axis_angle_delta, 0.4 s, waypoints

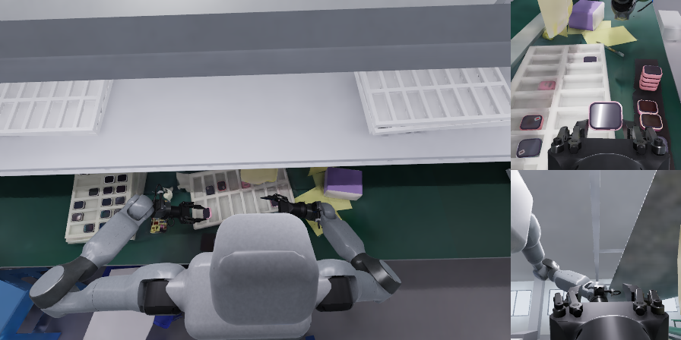R 299 -49 280, 0 89 45, 100 0 1, 63. L 305 209 147, 7 -76 -65, -99 -12 3, 50. Camera 6 -33 1343, 39 1 -92, -2 -100 -2

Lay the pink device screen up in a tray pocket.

right position: 0.0 0.0 0.0; gripper: 6.4
left position: 0.5 5.2 -5.2; rotation: 0.99 0.09 0.09 21.6; gripper: 3.8
